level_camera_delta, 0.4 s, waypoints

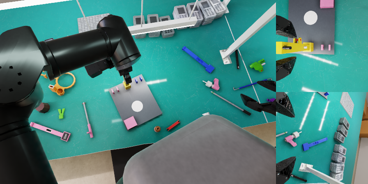R 470 642 202, -44 59 68, 83 -3 56, 92. L -62 703 276, 1 100 0, -44 0 90, 45. Camera 861, 0 96 27, 100 0 0

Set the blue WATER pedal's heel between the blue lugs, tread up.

L499425500500500500501
